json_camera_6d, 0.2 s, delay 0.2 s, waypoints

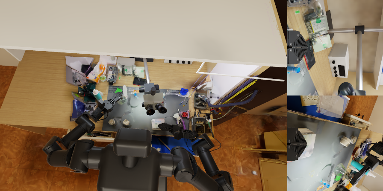R 125 229 1267, -80 -10 59, 10 -99 -3, 0. L -180 -14 1302, 60 -64 48, 79 57 -22, 0. Camera 1326, 1 -36 -93
{"right": {"position": [0.125, 0.229, 1.267], "rotation": [-0.591, -0.035, -0.806, 0.105, -0.994, -0.033], "gripper": 0.000}, "left": {"position": [-0.180, -0.014, 1.302], "rotation": [0.134, -0.506, -0.852, 0.789, 0.575, -0.217], "gripper": 0.000}}

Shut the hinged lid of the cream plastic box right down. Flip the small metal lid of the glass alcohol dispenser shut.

{"right": {"position": [0.124, 0.234, 1.273], "rotation": [-0.587, -0.039, -0.808, 0.108, -0.994, -0.030], "gripper": 0.000}, "left": {"position": [-0.178, -0.012, 1.309], "rotation": [0.137, -0.505, -0.852, 0.788, 0.577, -0.215], "gripper": 0.000}}
